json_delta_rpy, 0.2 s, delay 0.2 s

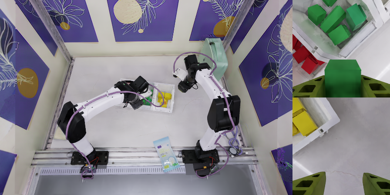R 383 -244 137, 29 5 -96, 71 -68 18, 40. L 283 45 137, 34 -10 -93, -80 -56 -23, 31. Camera -164 -11 946, 50 0 -86, -1 -100 -1

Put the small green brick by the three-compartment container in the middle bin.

{"right": {"grip": 0.43}, "left": {"position": {"x": 38.6, "y": -23.5, "z": -8.9}, "rotation": {"roll": 1.9, "pitch": -4.1, "yaw": -12.2}, "grip": 0.20}}
